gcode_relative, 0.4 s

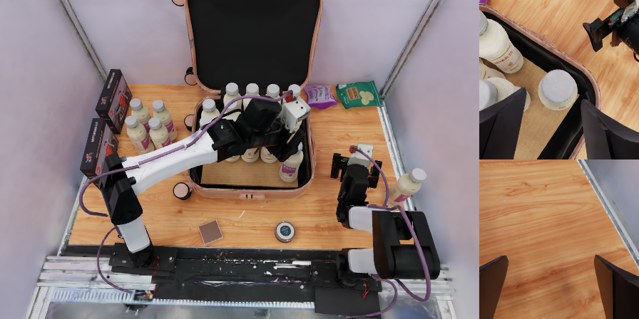R 339 -349 92, 92 -32 -24, -27 -94 20, 87. L 293 -107 270, 50 -71 -51, -82 -58 0, 57. Camera -189 -25 961, 51 6 -86, 10 -100 -2

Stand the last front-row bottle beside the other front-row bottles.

T2 G91 G1 X0.5 Y0.0 Z-0.3 A0.2 B0.0 C0.0 S56.5
